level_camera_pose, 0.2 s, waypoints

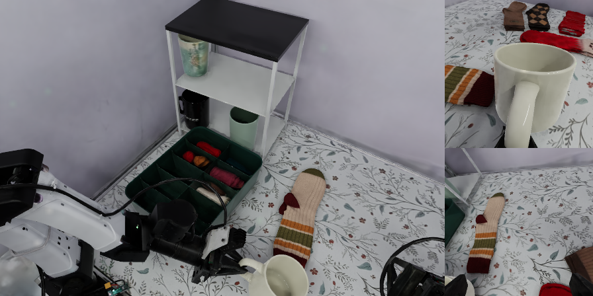R 330 549 219, 5 54 84, 93 29 -24, 95. L 38 665 281, 90 40 -16, -15 -6 -99, 11. Camera 755, 0 73 68, 100 0 0
R583637305505554584593529476095 L509666320590540484485494401011

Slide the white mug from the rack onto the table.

L518656306596522484484498401000
